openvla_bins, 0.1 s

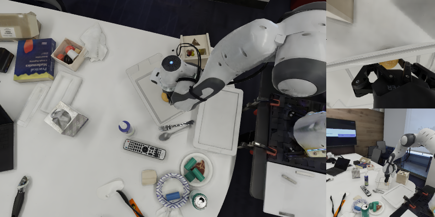R 28 -68 1036, 0 27 96, 32 91 -25, 72. Camera 992, 0 -26 -96

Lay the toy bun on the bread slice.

128 123 110 128 128 128 92
